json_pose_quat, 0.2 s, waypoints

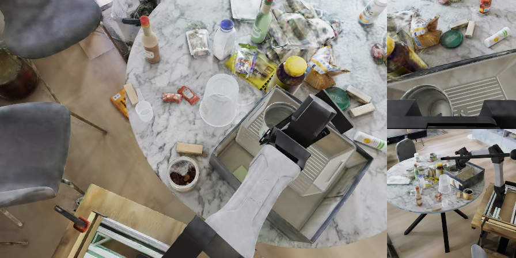R 446 -147 111, 64 -29 -71, -53 -84 -13, 30. Camera 143 -5 749, 32 14 -94, 39 -92 0
{"arm": {"position": [0.446, -0.147, 0.111], "rotation": [0.045, 0.881, -0.280, 0.378], "gripper": 0.030}}

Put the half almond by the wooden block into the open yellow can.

{"arm": {"position": [0.434, -0.133, 0.157], "rotation": [0.047, 0.890, -0.257, 0.374], "gripper": 0.029}}
